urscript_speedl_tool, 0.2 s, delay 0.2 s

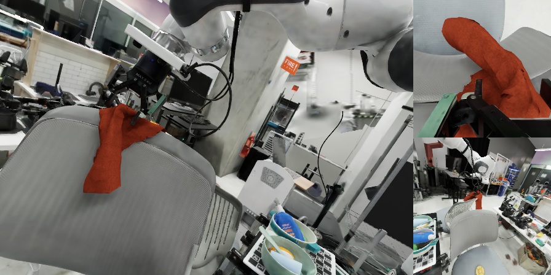R -167 147 489, -20 93 -30, -98 -19 6, 71. Camera 507, 10 23 97, 92 -40 0

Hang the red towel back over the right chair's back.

speedl(in_tool([0.000, 0.000, -0.005, 0.00, 0.00, 0.00]), a=5)
rq_move(50)
